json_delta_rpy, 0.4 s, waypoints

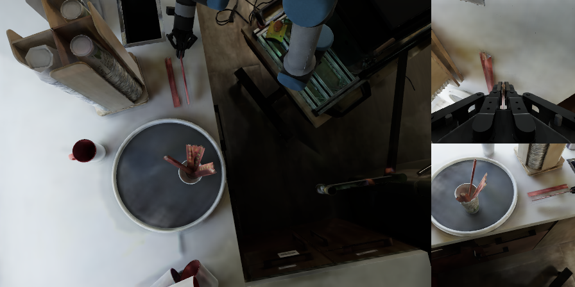R 453 -293 49, 55 43 -71, -83 35 -43, 4. Camera 620 182 1095, -6 -8 -99, -81 59 0

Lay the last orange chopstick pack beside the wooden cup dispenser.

{"arm": {"position": {"x": -1.0, "y": 1.1, "z": -14.1}, "rotation": {"roll": 0.7, "pitch": 0.4, "yaw": -0.3}, "grip": 0.22}}
